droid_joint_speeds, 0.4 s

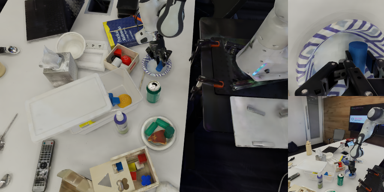R joints -39 48 16 -132 -23 160 -70, 371 -83 30, -24 20 -95, -87 38 30, 28. Camera 410 547 894, 3 -45 -89, -100 -8 0

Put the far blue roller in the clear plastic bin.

[0.22, -0.60, 0.09, -0.40, 0.09, 0.20, 0.46, 1.00]
